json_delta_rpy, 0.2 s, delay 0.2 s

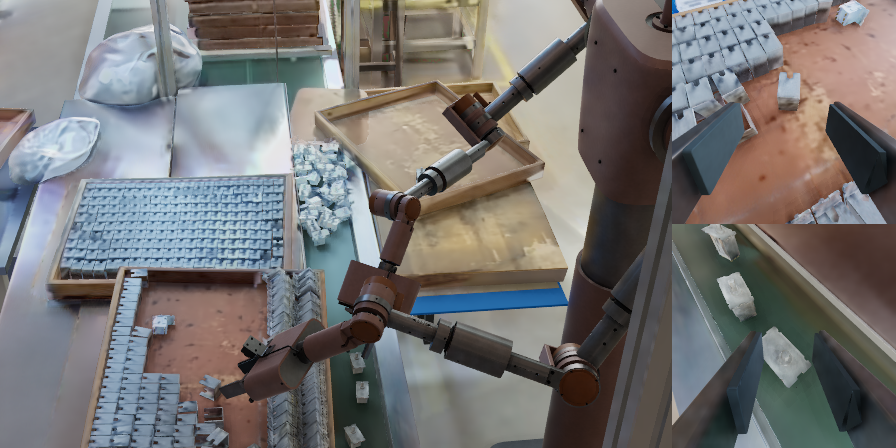R 557 160 27, 41 62 -67, 84 -55 0, 32. L 777 349 155, 70 -33 -64, -46 -89 -4, 56. Camera 705 1507 1312, -6 -80 -59, -100 8 0

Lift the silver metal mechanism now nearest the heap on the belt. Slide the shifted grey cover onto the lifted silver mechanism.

{"right": {"position": {"x": 0.3, "y": -0.3, "z": 0.0}, "rotation": {"roll": -0.3, "pitch": -0.2, "yaw": 0.2}, "grip": 0.40}, "left": {"position": {"x": 0.5, "y": -1.3, "z": 3.0}, "rotation": {"roll": 0.0, "pitch": 0.2, "yaw": 0.1}, "grip": 0.72}}
